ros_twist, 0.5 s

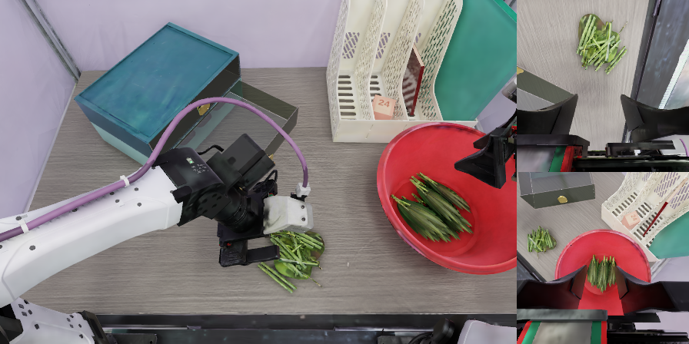R 309 -356 230, 60 57 -56, 70 -71 3, 59. L 192 34 120, -2 -43 -90, -100 -1 3, 86. Camera -7 4 707, 50 2 -86, 1 -100 -2

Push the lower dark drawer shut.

right_twist: {linear: {x: 0.066, y: 0.108, z: -0.009}, angular: {x: 0.05, y: -0.07, z: 0.12}}
right_gripper: {position: 0.054}
left_twist: {linear: {x: 0.024, y: 0.058, z: 0.037}, angular: {x: 0.00, y: 0.00, z: 0.39}}
left_gripper: {position: 0.086}
